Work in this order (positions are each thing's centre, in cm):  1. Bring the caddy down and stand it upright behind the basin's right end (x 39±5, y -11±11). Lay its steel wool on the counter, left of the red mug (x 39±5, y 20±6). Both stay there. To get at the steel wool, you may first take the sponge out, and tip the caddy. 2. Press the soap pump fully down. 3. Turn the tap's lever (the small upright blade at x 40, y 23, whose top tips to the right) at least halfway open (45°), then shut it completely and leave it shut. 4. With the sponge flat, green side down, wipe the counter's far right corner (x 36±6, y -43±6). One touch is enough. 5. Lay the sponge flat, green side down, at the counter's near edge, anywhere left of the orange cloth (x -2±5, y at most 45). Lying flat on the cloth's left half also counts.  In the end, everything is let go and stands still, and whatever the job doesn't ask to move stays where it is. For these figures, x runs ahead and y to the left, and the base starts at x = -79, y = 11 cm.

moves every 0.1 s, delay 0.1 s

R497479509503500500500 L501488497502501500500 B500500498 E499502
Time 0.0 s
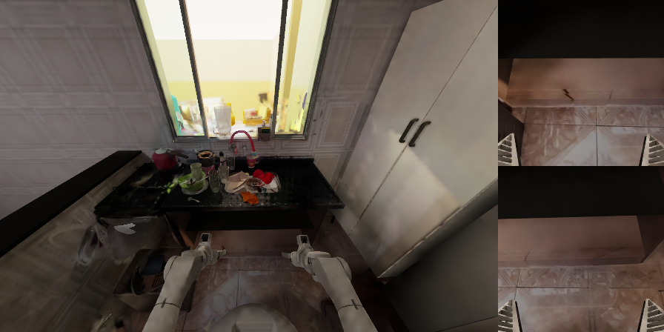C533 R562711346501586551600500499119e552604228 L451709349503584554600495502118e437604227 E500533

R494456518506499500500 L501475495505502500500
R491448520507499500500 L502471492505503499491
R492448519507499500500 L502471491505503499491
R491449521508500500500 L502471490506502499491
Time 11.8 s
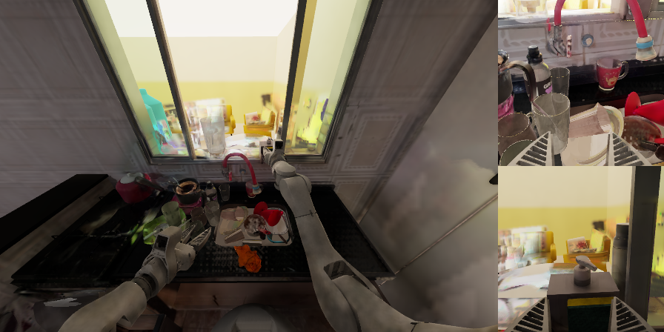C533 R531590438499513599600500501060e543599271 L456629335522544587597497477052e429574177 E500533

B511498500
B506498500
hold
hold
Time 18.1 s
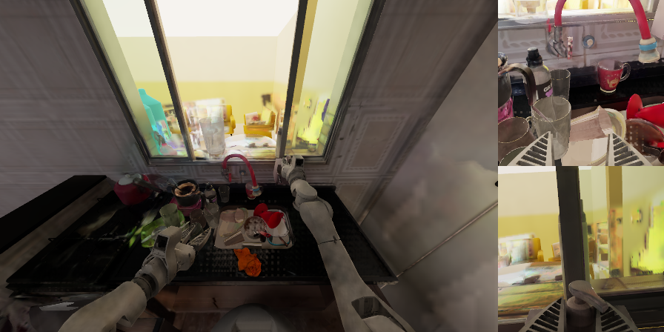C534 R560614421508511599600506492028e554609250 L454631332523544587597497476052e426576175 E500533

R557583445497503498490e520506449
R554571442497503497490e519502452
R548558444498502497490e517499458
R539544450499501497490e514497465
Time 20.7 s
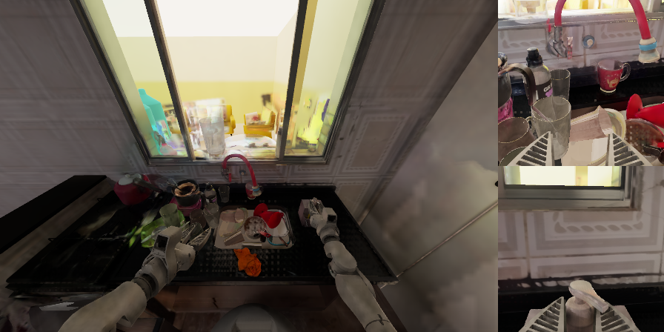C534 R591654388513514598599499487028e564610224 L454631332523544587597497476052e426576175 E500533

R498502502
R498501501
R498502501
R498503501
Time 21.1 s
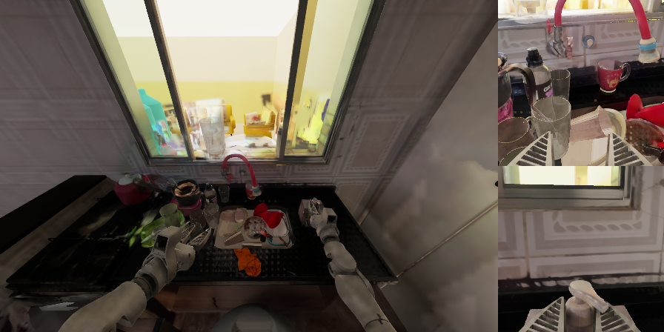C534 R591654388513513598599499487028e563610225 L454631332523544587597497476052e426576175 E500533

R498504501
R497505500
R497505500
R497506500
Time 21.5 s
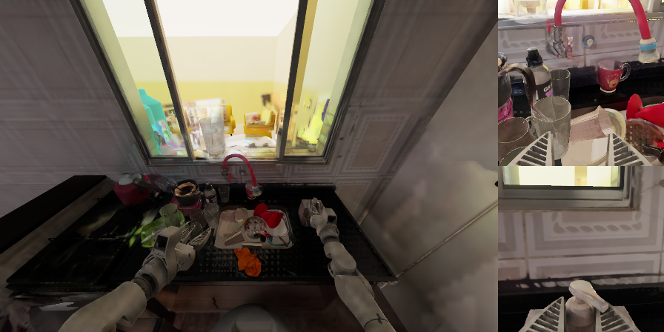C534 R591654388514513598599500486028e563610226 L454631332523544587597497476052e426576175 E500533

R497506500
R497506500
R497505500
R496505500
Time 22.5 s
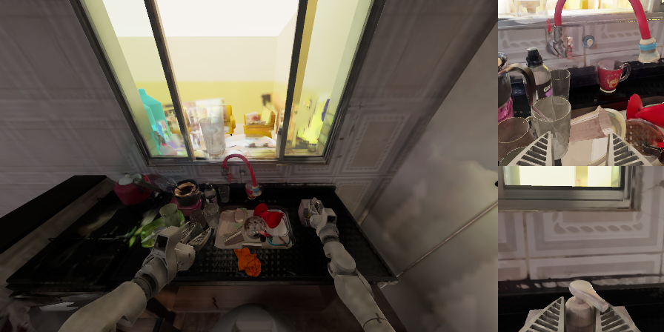C534 R591654389513512598599499487028e563610226 L454631332523544587597497476052e426576175 E500533

R498505499499500500521
R500503500499500500514
hold
hold
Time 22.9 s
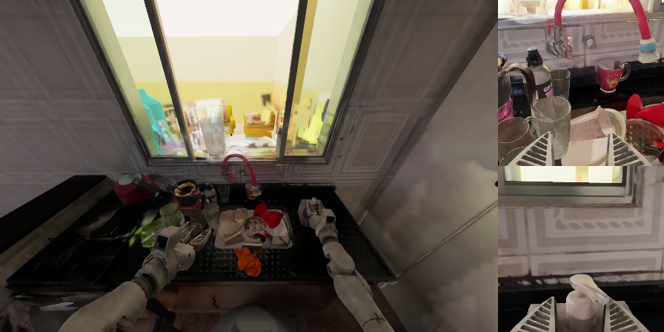C534 R590656388513514598599499487047e563610226 L454631332523544587597497476052e426576175 E500533

hold
hold
R501500500500500500540
R500500500500500500540
R500500500500500500530
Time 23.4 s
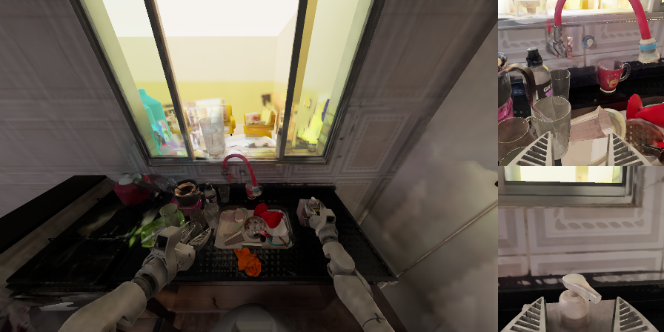C534 R590656389513514598599499487083e563610226 L454631332523544587597497476052e426576175 E500533

R500500500500500500513
R500499500500500500506
hold
hold
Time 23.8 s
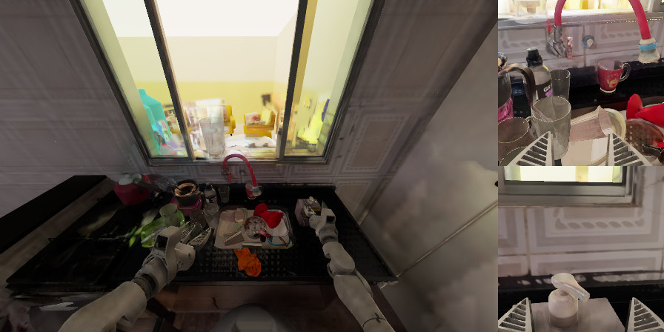C534 R590656389513514598599499487095e563610225 L454631332523544587597497476052e426576175 E500533

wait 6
R500499494498499500500
R500498490496498500500
R500498488495498500500
R500498489495498500500
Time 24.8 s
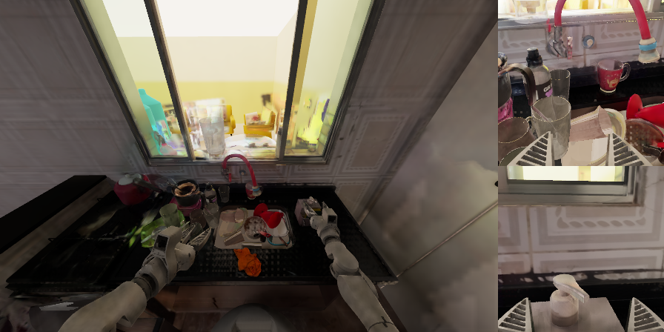C534 R590655386511518598599499489095e565609222 L454631332523544587597497476052e426576175 E500533

R500498490496498500500
R500499492497498500500
R500500492495498501500
R500500493494497501500
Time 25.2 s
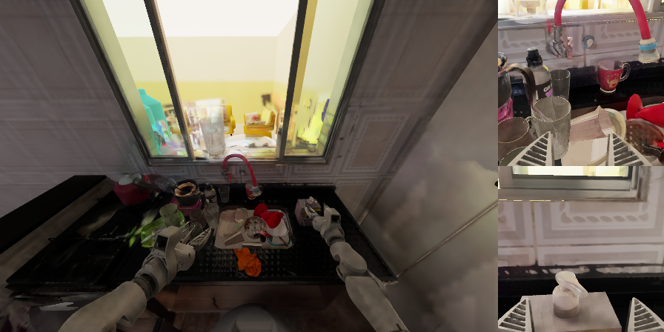C534 R590654382508524597600499492095e568608217 L454631332523544587597497476052e426576175 E500533

R500500493494497500500
R500501494494497500500
R499500494495497500500
R500500495496498500500
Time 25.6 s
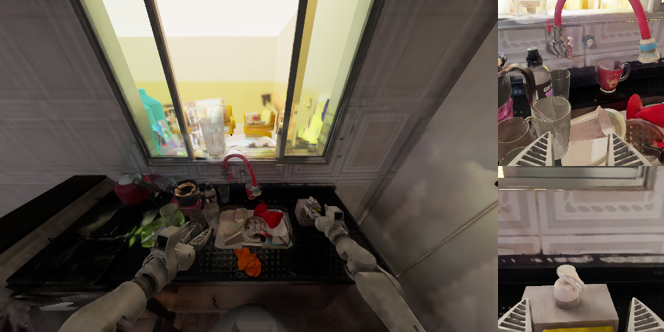C534 R590654380504532595600498496095e572607215 L454631332523544587597497476052e426576175 E500533

R500500496497499500500
R500500497497499501500
R500500497497498501500
R500500497497498500500
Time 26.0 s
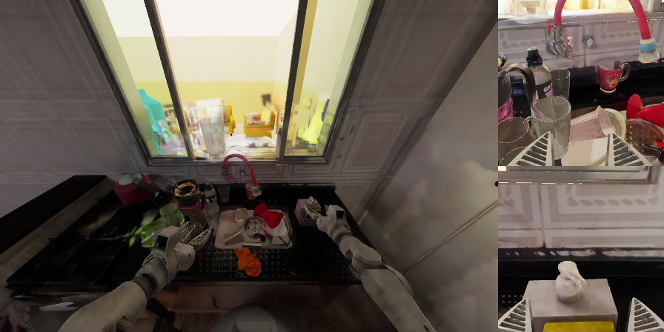C534 R589654378502536593600499499095e574607215 L454631332523544587597497476052e426576175 E500533

R500500497497499500500
R500500497497499500500
R500500497497499500500
R500500497497498500500
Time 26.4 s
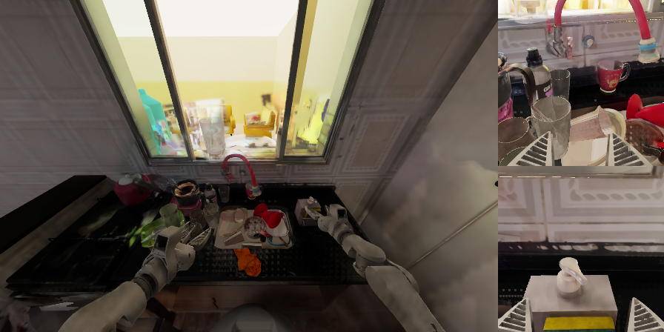C534 R589654377500540592600499500095e576606215 L454631332523544587597497476052e426576175 E500533

R500499497497498501500
R500499497
R500500497498499500500
R500501497497499500500
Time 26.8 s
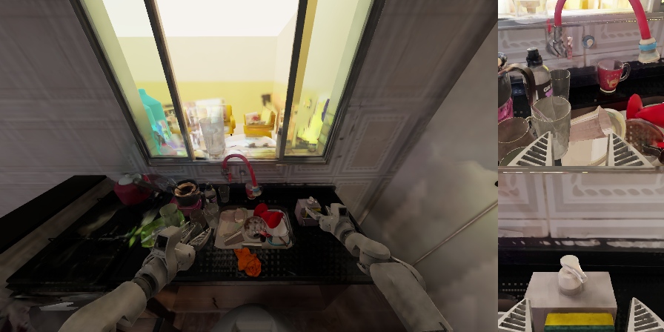C534 R589654375498543590600499502095e578606215 L454631332523544587597497476052e426576175 E500533

R500500497497499500500
R500499499
R500498500
R500498501
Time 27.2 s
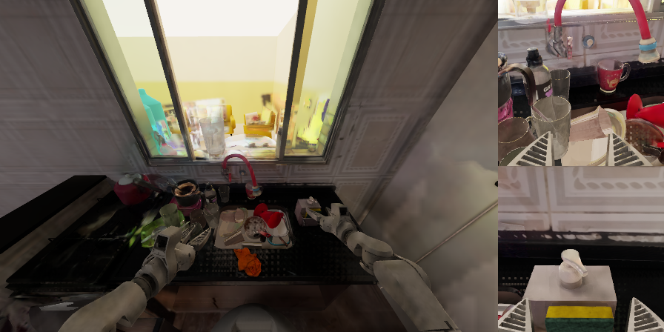C534 R589655374498546589600499503095e579606215 L454631332523544587597497476052e426576175 E500533

hold
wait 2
R500503502495499500500
R500507502491499500500
R500505504490500500500
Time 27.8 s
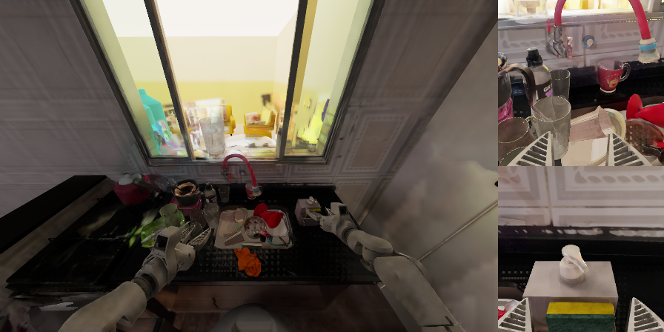C534 R589657374496552585600500504095e580606219 L454631332523544587597497476052e426576175 E500533

R501504504492501500500
R501502505493501499500
R501503504493500499500
R499502504494500500500
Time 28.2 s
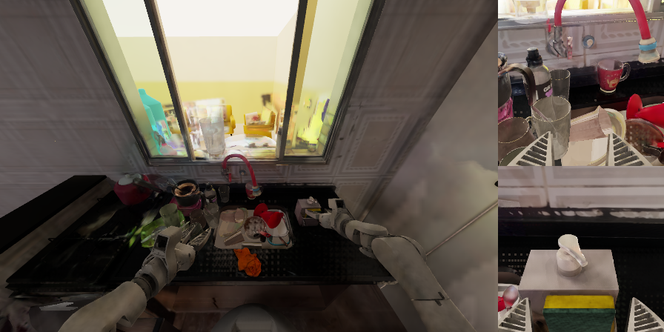C534 R589659375497562578600500503095e582607227 L454631332523544587597497476052e426576175 E500533

R499503504495500500500
R499504503495500500500
R499504502495500500500
R499502502496500500500
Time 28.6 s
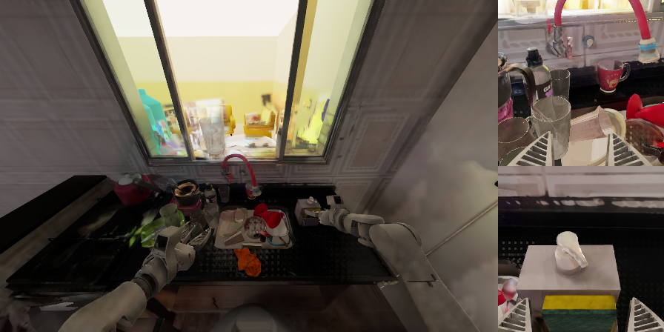C534 R589661375497568573600501503095e583608234 L454631332523544587597497476052e426576175 E500533

R499502502497500500500
R499503502497500499500
R499503502496500499500e507498512
R499503502496500500500e509497513
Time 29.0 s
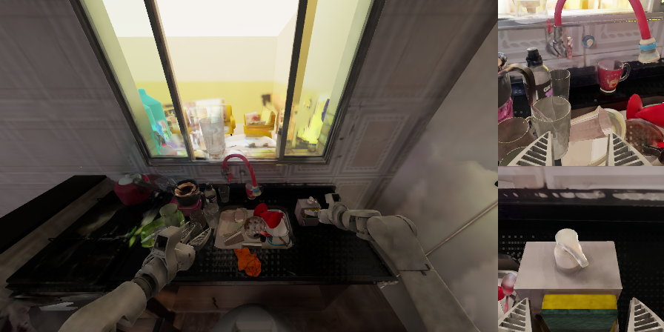C534 R588662375497571570600501503095e583608239 L454631332523544587597497476052e426576175 E500533

R503502502497500499500
R501503501497500500500
R499503501496500500500
R499503502496500500500
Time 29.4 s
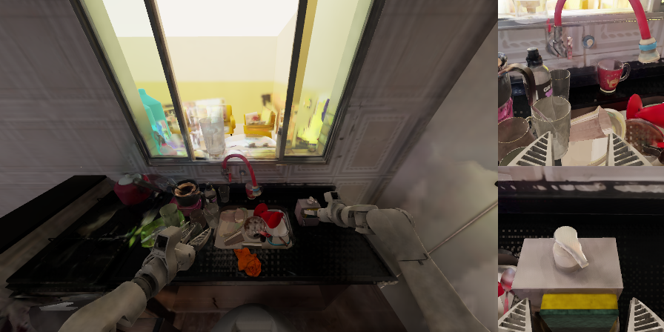C534 R590663375497575566600501503095e585607243 L454631332523544587597497476052e426576175 E500533

R498502502497500500500e507496512
R499503502497500500500e509496510
R504502502497500498500
R501501502
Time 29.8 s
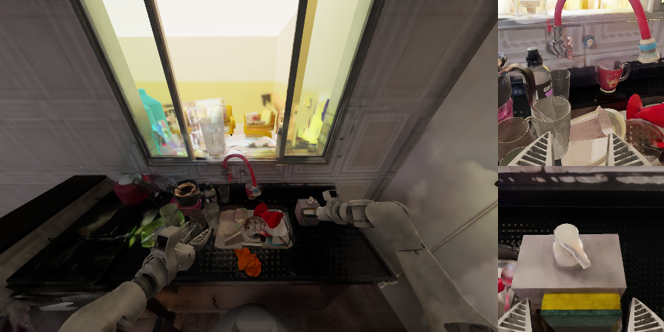C534 R589664376498578563600501503095e587606247 L454631332523544587597497476052e426576175 E500533

hold
Re505498501
R499502499e505498501
R502500501
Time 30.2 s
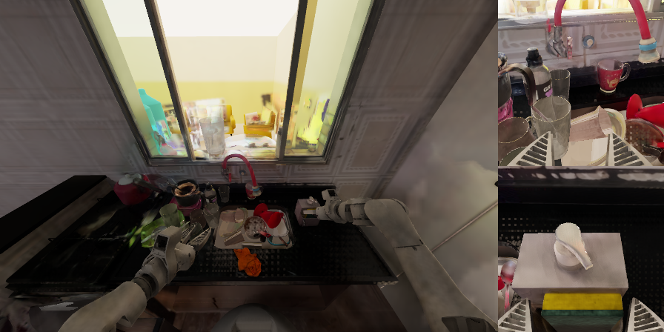C534 R589664376498578562600501503095e588605249 L454631332523544587597497476052e426576175 E500533

hold
hold
hold
hold
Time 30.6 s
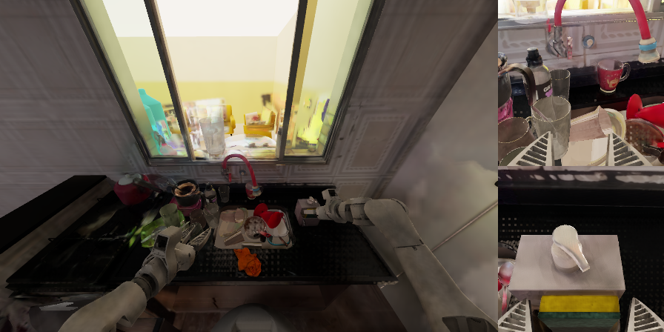C534 R589664376498578562600500503095e588605249 L454631332523544587597497476052e426576175 E500533

hold
hold
R499500499499500500495
R498501498499501500495
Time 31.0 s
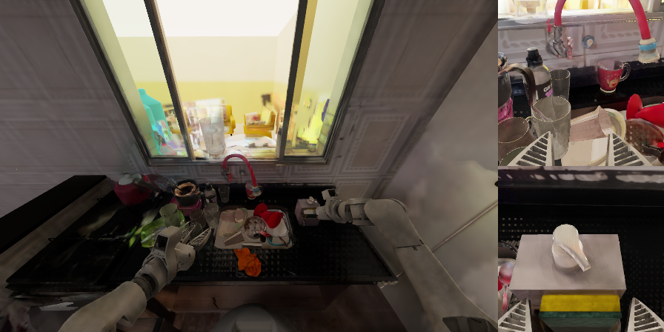C534 R589664376498578562600500503094e588605249 L454631332523544587597497476052e426576175 E500533

R498501498500500500492
R499499499500500501492e505498499
R500499500500500500492
R503500501500500499492
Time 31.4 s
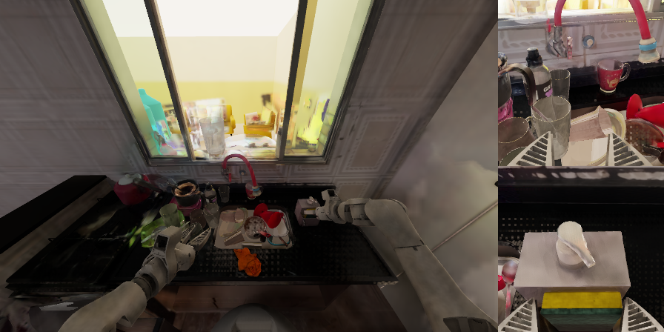C534 R589664375498579562600501503080e588605248 L454631332523544587597497476052e426576175 E500533

R501499501500500500492
R500499501500500500492
R500499501500500500492
R501500500500500500492
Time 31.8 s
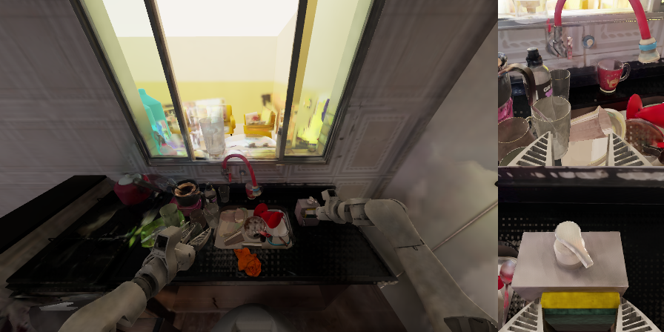C534 R589664375498579562600500503071e589605249 L454631332523544587597497476052e426576175 E500533

R500500500500500500495
R500500500500500500495
R500492498500500500506
R500485496
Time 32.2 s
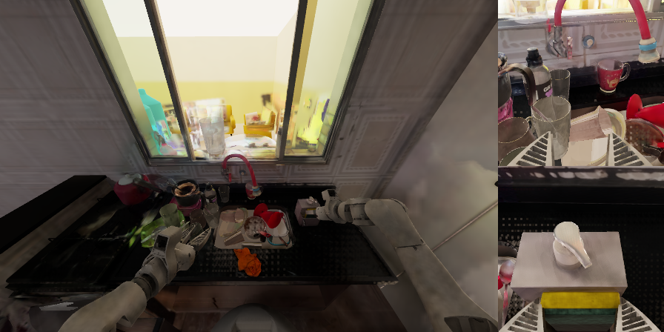C534 R589663375498579562600501503071e589605249 L454631332523544587597497476052e426576175 E500533

R500476495
R499472496e516492505
R503467498502500499500
R509463499503501498500
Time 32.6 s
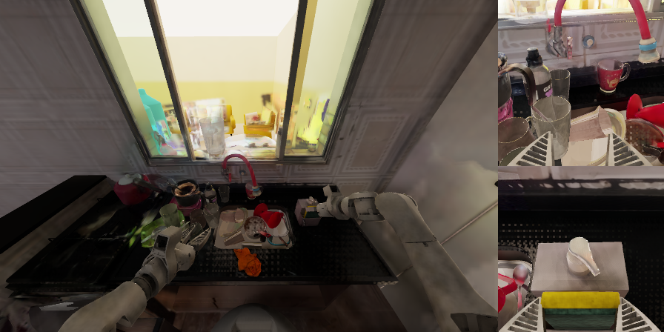C534 R588652374497578563600501502071e593603250 L454631332523544587597497476052e426576175 E500533

R507463496505500499500e522490490
R514462495507500499500e525489481
R527467491512500499500
R537471488515500499500
